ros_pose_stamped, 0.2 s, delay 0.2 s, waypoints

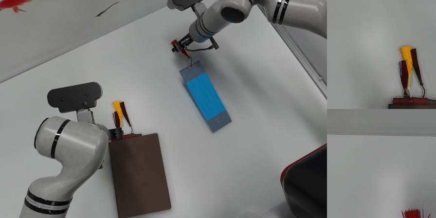R 507 -74 59, 32 16 -93, 13 -98 -12, 9. L 351 234 121, 20 -7 -98, -31 -95 1, 21. Camera 169 172 806, 24 -13 -96, -48 -88 0
right_pose: {position: {x: 0.5072, y: -0.0736, z: 0.0586}, orientation: {x: -0.982, y: -0.055, z: -0.166, w: 0.071}}
right_gripper: {position: 0.0088}
left_pose: {position: {x: 0.3510, y: 0.2343, z: 0.1208}, orientation: {x: 0.982, y: -0.154, z: 0.105, w: 0.020}}
left_gripper: {position: 0.0214}

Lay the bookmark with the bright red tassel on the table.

right_pose: {position: {x: 0.5100, y: -0.0766, z: 0.0434}, orientation: {x: -0.979, y: -0.047, z: -0.184, w: 0.069}}
right_gripper: {position: 0.0000}
left_pose: {position: {x: 0.3521, y: 0.2304, z: 0.1170}, orientation: {x: 0.982, y: -0.154, z: 0.106, w: 0.020}}
left_gripper: {position: 0.0219}
